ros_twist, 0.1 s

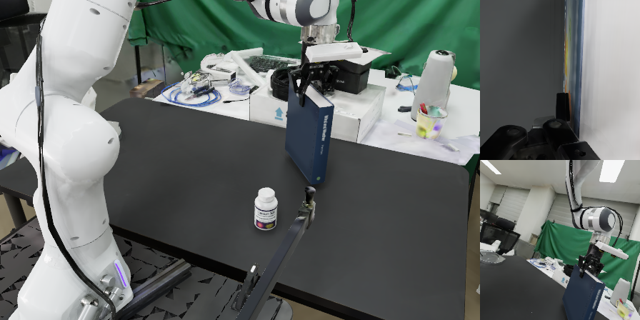R 669 -208 233, -1 0 -100, -68 73 0, 46. Camera -397 -517 717, 76 38 -52, 44 -90 0

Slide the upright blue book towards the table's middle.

twist: {linear: {x: -0.030, y: 0.070, z: 0.002}, angular: {x: 0.02, y: 0.01, z: -0.40}}
gripper: {position: 0.006}
